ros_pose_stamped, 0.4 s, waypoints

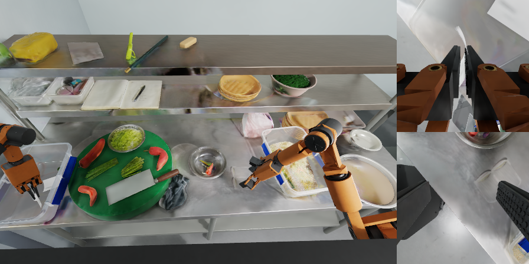R 402 -208 200, 21 28 -94, 79 -61 0, 71. L 401 649 83, -22 15 -96, 78 -56 -27, 5. Base. Camera 58 1 853, 66 -4 -75, -3 -100 2
right_pose: {position: {x: 0.4025, y: -0.2081, z: 0.2001}, orientation: {x: -0.883, y: -0.434, z: -0.160, w: 0.080}}
right_gripper: {position: 0.0710}
left_pose: {position: {x: 0.4009, y: 0.6493, z: 0.0832}, orientation: {x: -0.881, y: -0.453, z: 0.064, w: 0.120}}
left_gripper: {position: 0.0050}
base: {forward: 0.0000, left: 0.0000, turn_left: 0.000}

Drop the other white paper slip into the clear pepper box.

right_pose: {position: {x: 0.4020, y: -0.2080, z: 0.1999}, orientation: {x: -0.883, y: -0.435, z: -0.159, w: 0.081}}
right_gripper: {position: 0.0726}
left_pose: {position: {x: 0.4016, y: 0.6494, z: 0.0761}, orientation: {x: -0.881, y: -0.453, z: 0.064, w: 0.120}}
left_gripper: {position: 0.0000}
base: {forward: -0.0002, left: 0.0000, turn_left: -0.001}
